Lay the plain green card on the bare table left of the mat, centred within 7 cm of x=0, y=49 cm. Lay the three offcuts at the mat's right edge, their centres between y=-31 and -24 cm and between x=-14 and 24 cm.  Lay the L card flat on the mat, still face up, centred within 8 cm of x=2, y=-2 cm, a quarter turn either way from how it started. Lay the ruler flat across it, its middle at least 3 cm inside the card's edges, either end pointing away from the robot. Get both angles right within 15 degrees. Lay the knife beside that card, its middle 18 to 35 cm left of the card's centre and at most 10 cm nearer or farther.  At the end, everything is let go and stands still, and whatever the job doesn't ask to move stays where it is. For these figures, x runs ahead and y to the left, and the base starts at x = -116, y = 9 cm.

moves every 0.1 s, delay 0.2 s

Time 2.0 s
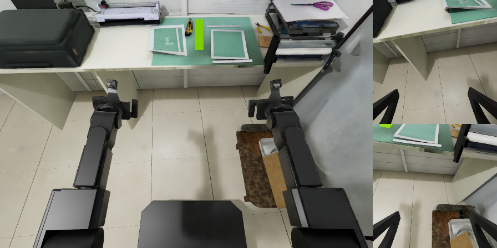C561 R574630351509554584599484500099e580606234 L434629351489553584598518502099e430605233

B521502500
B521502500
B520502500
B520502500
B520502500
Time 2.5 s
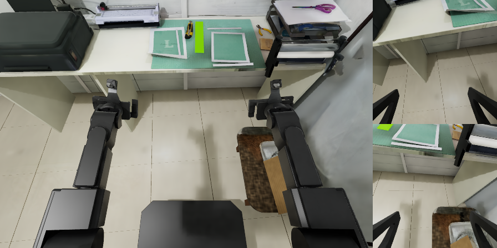C561 R575634350509554584599484500099e582609233 L436632350489553584598518502099e432609232

B520502500
B520502500
B520502500
B520502500
B520502500
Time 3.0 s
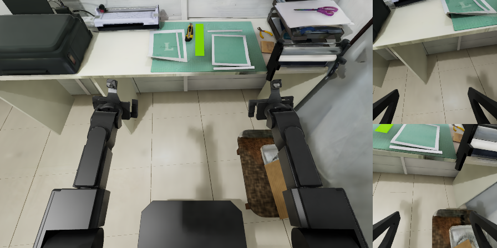C561 R573634353510554584599484499099e579610235 L434633353490553584598518501099e429609235

B520502500
B520502500
B521502500
B521502500
B521502500
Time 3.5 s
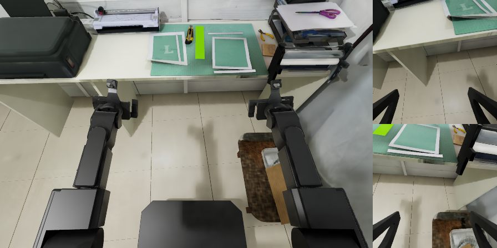C561 R575631350510554584599484499099e581607232 L436630350490553584598518501099e430606232

B520502500
B520502500
B520502500
B520502500
B520502500
